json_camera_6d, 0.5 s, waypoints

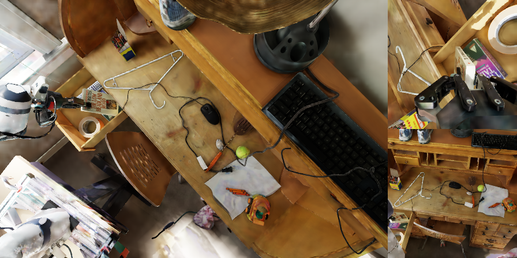R -508 -112 917, 62 7 78, -78 10 61, 21. Camera 1091, 0 -8 -100
{"arm": {"position": [-0.508, -0.112, 0.917], "rotation": [0.038, 0.992, -0.117, -0.783, 0.102, 0.613], "gripper": 0.021}}

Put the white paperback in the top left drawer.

{"arm": {"position": [-0.517, -0.118, 0.941], "rotation": [0.050, 0.995, -0.086, -0.789, 0.092, 0.608], "gripper": 0.035}}
